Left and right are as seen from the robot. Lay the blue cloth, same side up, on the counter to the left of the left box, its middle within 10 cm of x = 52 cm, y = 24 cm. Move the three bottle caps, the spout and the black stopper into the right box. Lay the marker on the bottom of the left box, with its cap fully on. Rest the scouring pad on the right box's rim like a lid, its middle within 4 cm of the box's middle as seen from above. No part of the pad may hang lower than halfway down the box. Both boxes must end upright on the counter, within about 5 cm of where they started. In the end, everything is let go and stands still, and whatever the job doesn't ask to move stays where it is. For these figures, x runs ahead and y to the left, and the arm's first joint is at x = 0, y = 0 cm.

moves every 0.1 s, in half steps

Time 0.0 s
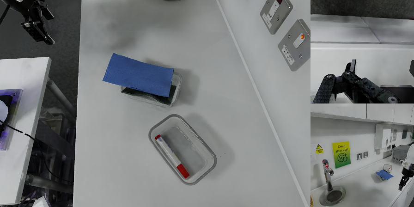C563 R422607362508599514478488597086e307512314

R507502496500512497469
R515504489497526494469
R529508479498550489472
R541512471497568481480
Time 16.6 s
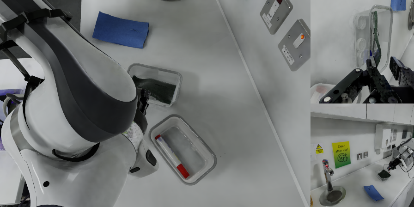C563 R493615313520560577515420558029e394521326

R509516540
R512522540
R514528536
R513530532
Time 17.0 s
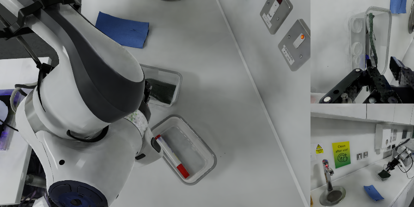C563 R493616318518561577515421559029e394521328

R512526519503506497500
R512520511503506497500
R511514503502506496470
R511512501502508496470
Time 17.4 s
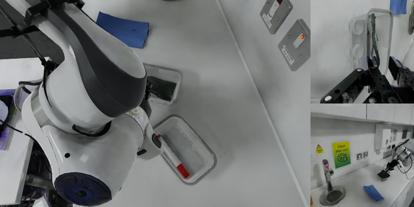C563 R494617320517561577515421559022e394521329

R511510501502508496474
R511506501502506496482
R510504502502506496491
R510502502502506496491
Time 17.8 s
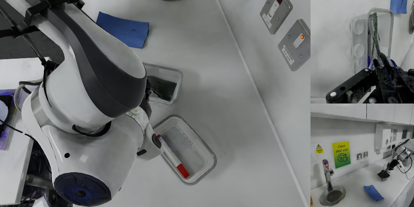C563 R494617320518561577515421559008e394521329

R510502502502506496491
R510502502502506496491
R510502502502506496491
R510502502502506496491
R507504502503506497491
R504504502
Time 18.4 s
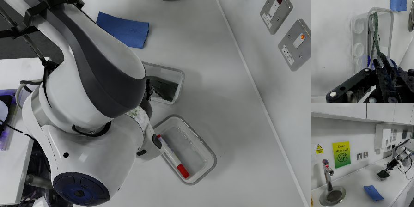C563 R495617320520561577515420559008e394521329

R500504503
hold
hold
hold
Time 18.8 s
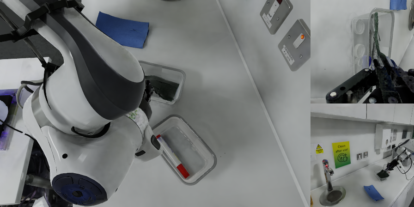C563 R495618321521560577516420558008e394521329

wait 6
R499476496
R499452493
R496418487
R492394483
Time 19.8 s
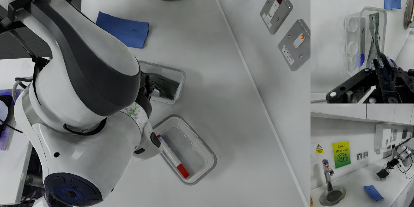C563 R496611320523558578514419557008e391519327

R477386469498502504491
R464388460497506506491
R428426430501518504491
R398466409506528503491
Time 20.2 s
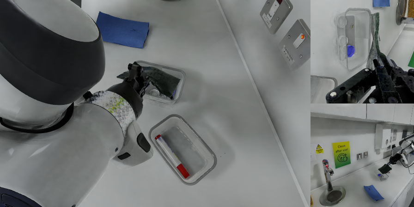C563 R492597312528559576516419557008e380512322

R372498395511536501491
R355510394516538499491
R360522405520538495491
R370530418523536493491
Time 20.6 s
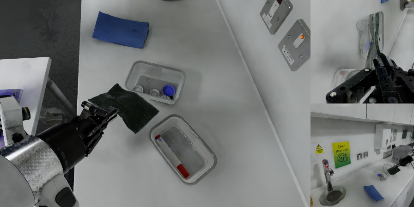C563 R474601294544555571527417548008e364506312

R405560446517522492491e458494468
R437588466510510496491e549510515
R474610480
R496630490
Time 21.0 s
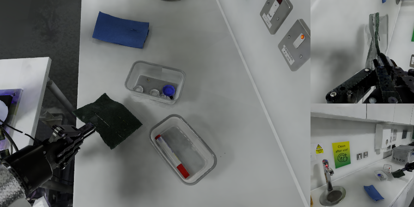C563 R462611290553547571527412539008e360506309

R508628488495496507491
R509618483494496508491
R508594479495496507491
R510572475
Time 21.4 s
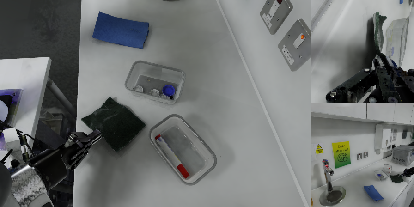C563 R462628291551550570529413540008e378511315

R513540472
R514520474
R514506477499496499515
R514498479500496497515
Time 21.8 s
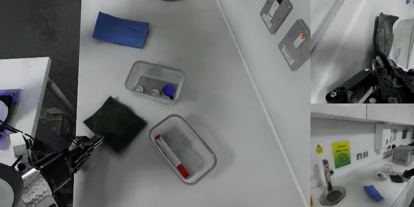C563 R462632291550551570529414541013e383514316

R514496479501498499515
R512496481501498499507
R511500482
R506504489
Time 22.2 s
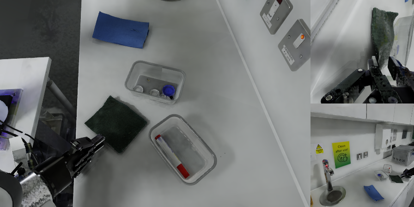C563 R463631288551550571528413541024e385515316

R504504496
R500504500
hold
hold
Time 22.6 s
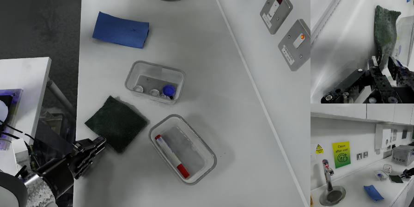C563 R464632288550550571529414541024e387516316

R499494501
R499494501
R499494501
R499494501
R499494501
R499494501
R499494501
R499494501
R499496501
hold
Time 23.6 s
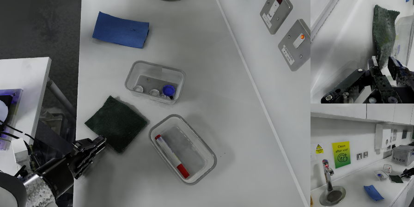C563 R464631288550550571528413541024e387516316

hold
hold
hold
hold
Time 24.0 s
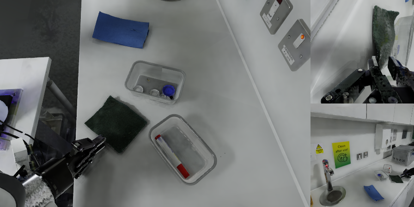C563 R464631288550549571528413541024e387516316

hold
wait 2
R487494480
R474488462
R466474453490496498494
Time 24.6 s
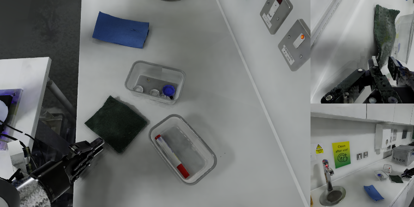C563 R462631285551550570529414541023e385515315

R463458453480490496494
R473430470461478492494
R486412488445470490500
R503420506454474491500
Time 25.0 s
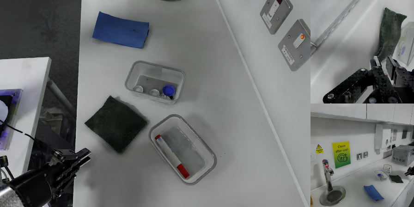C563 R457624278545564562522424561017e372510313

R517418531453470486500
R518424541448466485500
R531438558438458486500
R547446573433454485500
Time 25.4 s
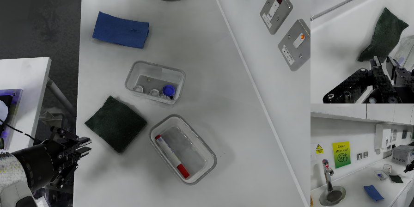C563 R460615283537578550504445583017e349505304

R555468582432450491500
R557490584429446496500
R560508581429444505500
R561518577429444511500
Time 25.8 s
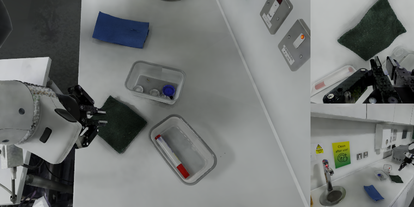C563 R468611297530590531476476594017e345505306

R564522571428442516500
R572524567430442521500
R580524568431440525500
R582526569432440532500
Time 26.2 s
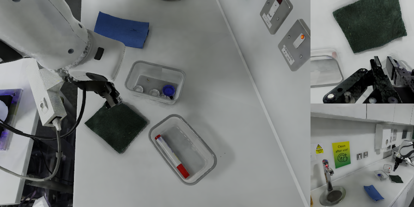C563 R476611311519598508447504584017e354504314

R582524569434440538500
R583524568434440541500
R584526567435438545500
R586528568437438549500
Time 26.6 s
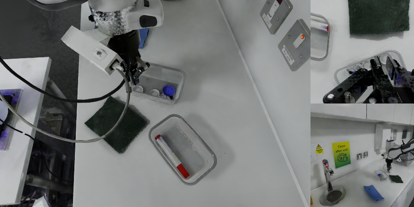C563 R484612324504598483421514560017e369508327

R583538562441440551500
R582544561445444552500
R570548545455454546500
R559546533463464539500
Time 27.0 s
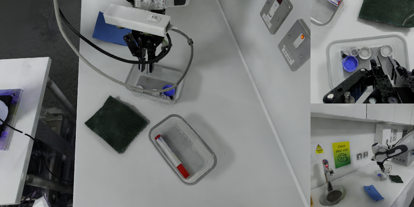C563 R493615334492592462406505534017e385517340

R545534514473478527500
R530522503481488517500
R519512497485494511500
R510508493488498508500
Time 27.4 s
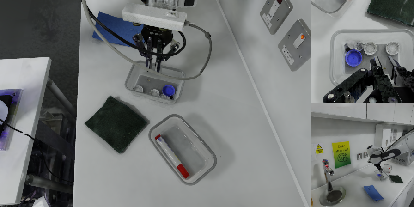C563 R497618336489589456404502527017e391523346

R505508493488498508500
R505512493490500507500
R507514496491500505500
R507514499494500505500
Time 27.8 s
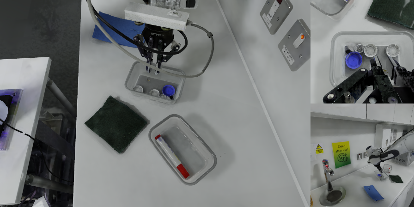C563 R497618335487587453404500527017e393525346

R504508499
Re507502493
hold
R499494501
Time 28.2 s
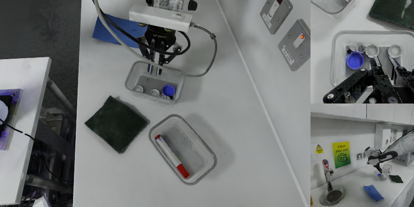C563 R498620334486586451404499527017e395527347

R496496501
R494496503
R493498504
R493498504
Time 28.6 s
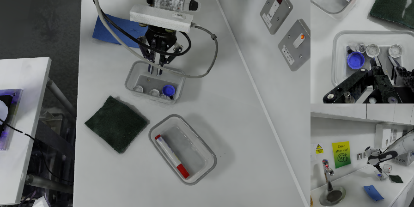C563 R498619334486586451404499527017e395527347

R494496503
R493496501
R494498500
R493500498
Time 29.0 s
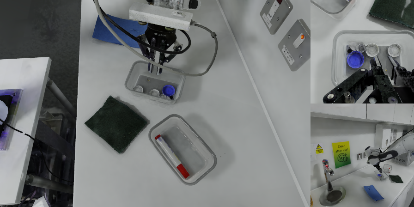C563 R498619335486586452404499527017e395526346

R493504498
R496504498
R497504500
hold
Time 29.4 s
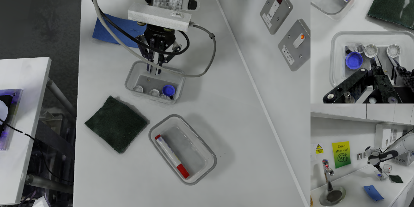C563 R497619335485586452404499527017e394526346

hold
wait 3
R498518483
R490536466
R487554450
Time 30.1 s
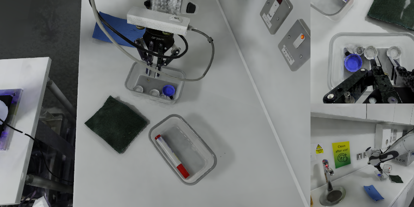C563 R496622332485586451404499527017e394526346

R483566440
R487564453
R492558470
R499546487
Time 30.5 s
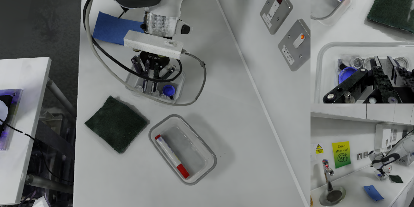C563 R493631326485586452404498527017e395525344

R504536496
R509524498
R510518499
R513512499
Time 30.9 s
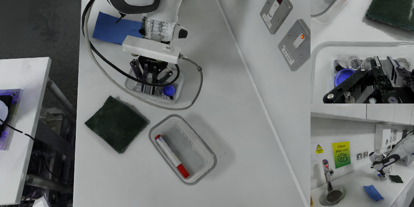C563 R493634326485587452404498527017e395525344

R513510499
R513510499
R513510499
R511510498499500499482
R510508499499500499482
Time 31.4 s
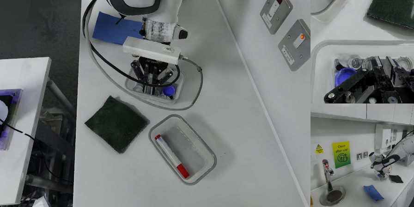C563 R493635326486587452404499527010e395526344

R509504498499500499485
R506500497499502499494
R506500497499500499495
R506500497500500500495
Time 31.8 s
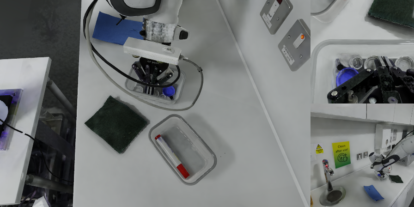C563 R494635326486587452404500527004e395526345

R504500499500500500495
hold
hold
hold
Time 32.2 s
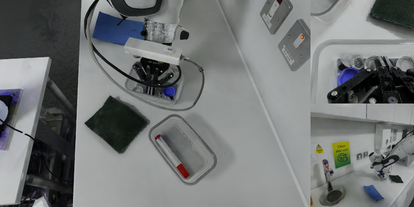C563 R494635325486587452404500527004e396527345

hold
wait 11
R499474501
R499448501
R500404497504484502496
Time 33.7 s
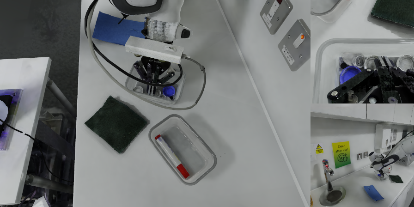C563 R495633326487587452403500526004e395526344

R499368490507468502496
R520382442513446502496
R538408390511430501496
R556450347510418499496
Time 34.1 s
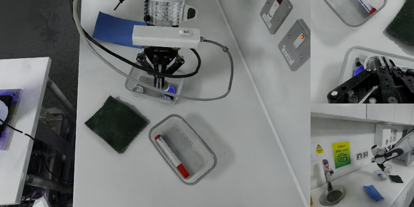C563 R503618319499590456400498499004e391521339

R564482323509414498496
R568496322503412497496
R571498331499412496496
R574496344493410493496
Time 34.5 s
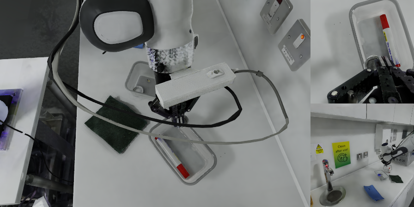C563 R515616290518590461410500457004e392519328

R581500354492412491496
R563536394490418492496
R547570430489426491496
R528592475492450494496
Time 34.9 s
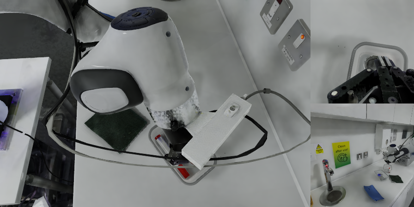C563 R525621271536587467434499425004e396523320

R513600502496470496496
R505580517500486497496
R502558520503492497496
R501530516503494497496
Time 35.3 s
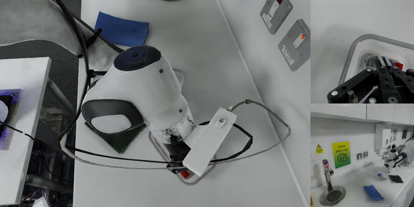C563 R526634271539587469440498420004e402528318

R499510511
R498498507
R497498508
R497498508503498497514
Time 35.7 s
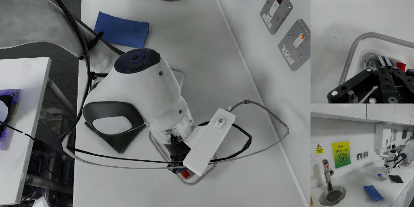C563 R526635271540587469441498419004e402528318

R495498507503498497513
R494498505501500499512
R491498505
R493496504e492492491
